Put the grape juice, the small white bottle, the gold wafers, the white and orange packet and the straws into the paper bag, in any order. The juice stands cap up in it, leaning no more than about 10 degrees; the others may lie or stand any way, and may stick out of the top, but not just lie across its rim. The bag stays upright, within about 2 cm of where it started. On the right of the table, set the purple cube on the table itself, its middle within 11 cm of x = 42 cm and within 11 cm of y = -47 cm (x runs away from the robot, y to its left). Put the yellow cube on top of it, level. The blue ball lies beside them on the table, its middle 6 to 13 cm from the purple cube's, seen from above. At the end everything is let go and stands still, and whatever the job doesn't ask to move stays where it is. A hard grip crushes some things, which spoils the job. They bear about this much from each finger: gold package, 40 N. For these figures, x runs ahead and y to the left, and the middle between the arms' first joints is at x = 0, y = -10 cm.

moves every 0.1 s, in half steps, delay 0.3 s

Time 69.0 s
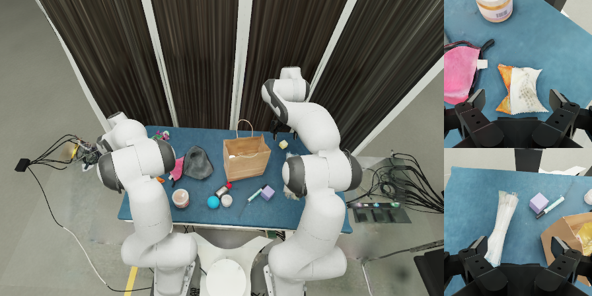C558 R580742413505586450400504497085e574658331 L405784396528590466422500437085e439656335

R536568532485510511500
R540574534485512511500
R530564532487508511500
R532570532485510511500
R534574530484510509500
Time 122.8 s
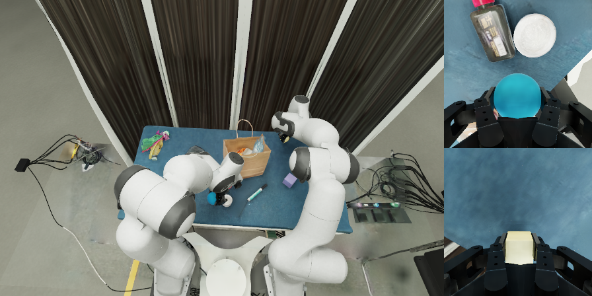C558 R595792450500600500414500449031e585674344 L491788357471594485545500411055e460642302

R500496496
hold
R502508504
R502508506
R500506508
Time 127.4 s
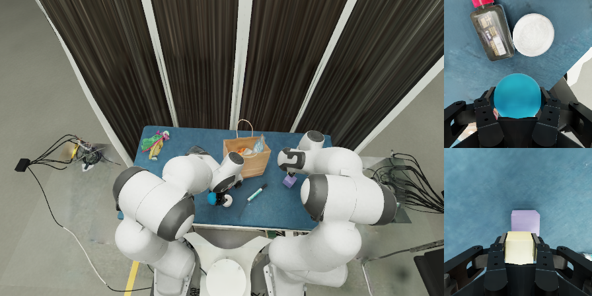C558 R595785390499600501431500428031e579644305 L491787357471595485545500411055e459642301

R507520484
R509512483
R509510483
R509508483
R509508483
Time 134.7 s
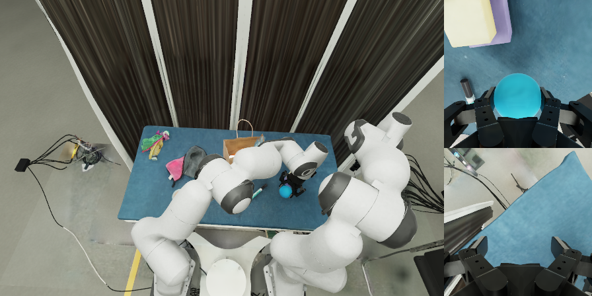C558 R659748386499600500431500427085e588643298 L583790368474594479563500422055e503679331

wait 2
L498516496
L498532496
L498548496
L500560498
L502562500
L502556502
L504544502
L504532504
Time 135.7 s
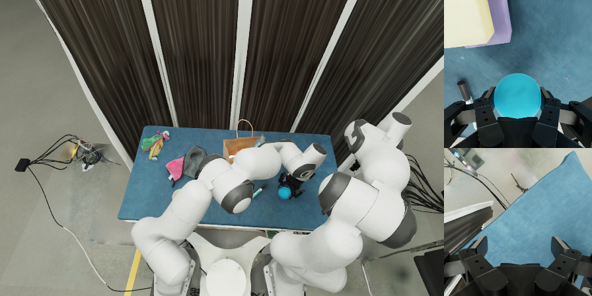C558 R659748386499600500431500427085e588643298 L582795367474594479563500422055e503680331

L506522504
L506516504
L506516504502500500530
L506516504502500500530
L506516504502500500530
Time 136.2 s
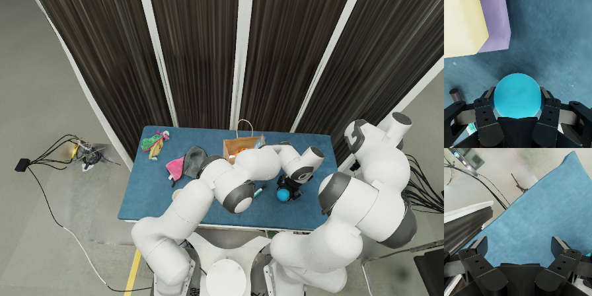C558 R659748386499600500431500427085e588643298 L582799367474594478563500423055e504682332

L506516504502500500521
L506514504502500498509
L506512504
L504478502
L502442502
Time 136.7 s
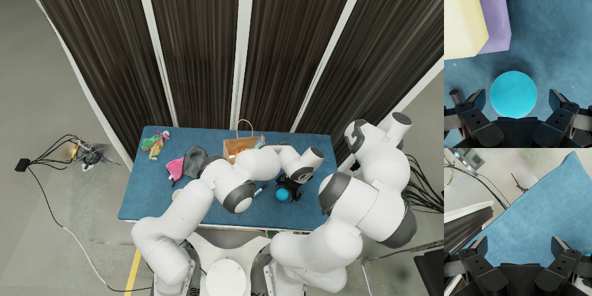C558 R659748386500600500431500427085e588643298 L582800367474594479563500422084e504682332

L492400498
L475366491
L447352479
L420350467
L395362454
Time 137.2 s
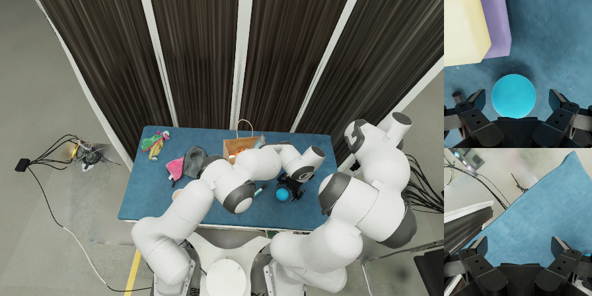C558 R659748386500600500431500427085e588643298 L583794369475595480563501422084e502679331

L405402453492500500500
L399410450492500500500
L407422449490502501500
L411426449490502499500
L431442456490502499500
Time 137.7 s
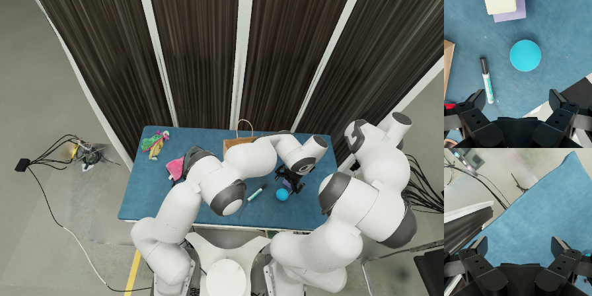C558 R659748386500600500431500427085e588643298 L574772367474595483564504423084e494665325

L450460463490502497500
L464476468490504497500
L474486471490504497500
L478490473490504497500
L481490475490502497500
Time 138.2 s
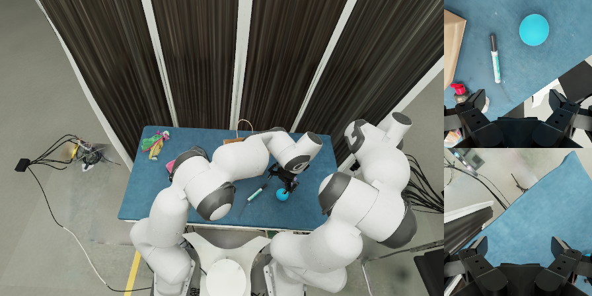C558 R659748386500600500431500427085e588643298 L565764364473595483564504423084e486657320

L481488481492502496500
L485488489
L490490495
L498494496
hold
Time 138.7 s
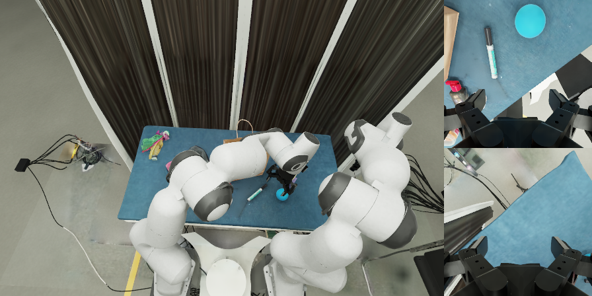C558 R659748386500600500431500427085e588643298 L562763361475594479563500422084e484655319

L504504500
L504506502
L504504504
L504504504
L504504504
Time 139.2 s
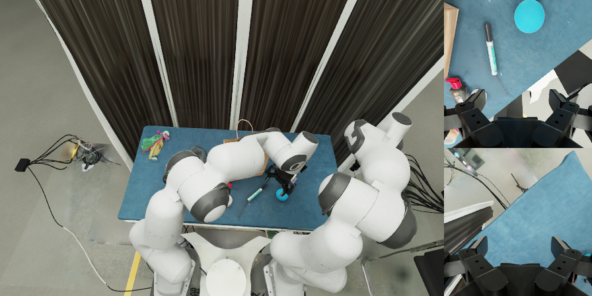C558 R659748386500600500431500427085e588643298 L562762360475594479563499422084e483654318

L504504504
L504504504
L504504504
L504504504
L504504504
L504504504
L506504504
L506502504
L506500504
L504500502
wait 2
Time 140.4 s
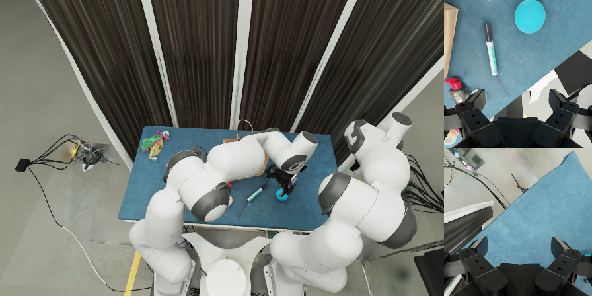C558 R659748386500600500431500427085e588643298 L562763361475594479563499422084e483654318

hold
hold
hold
hold
hold
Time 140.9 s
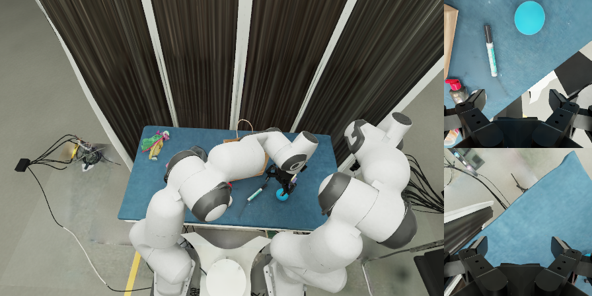C558 R659748386500600500431500427085e588643298 L562763361475594479563499422084e484655319

done
